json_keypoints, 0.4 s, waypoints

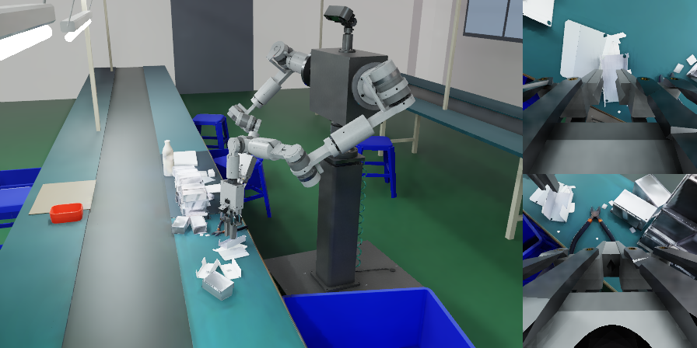R 401 -118 94, 47 33 -82, 58 -82 0, 0. L 470 114 55, 8 6 -100, 40 -92 -2, 19. Camera 924 1745 915, -31 -89 -34, -94 33 0
{"right": {"points": [344.7, -157.4, 192.4, 395.3, -109.7, 94.1, 406.8, -126.0, 94.1]}, "left": {"points": [460.6, 107.5, 174.9, 477.4, 96.7, 55.0, 461.9, 132.0, 55.9]}}

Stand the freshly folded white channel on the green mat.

{"right": {"points": [344.8, -157.9, 192.2, 395.3, -109.7, 94.1, 406.8, -126.0, 94.1]}, "left": {"points": [419.2, 101.9, 173.6, 455.6, 97.1, 57.6, 437.8, 132.9, 57.5]}}
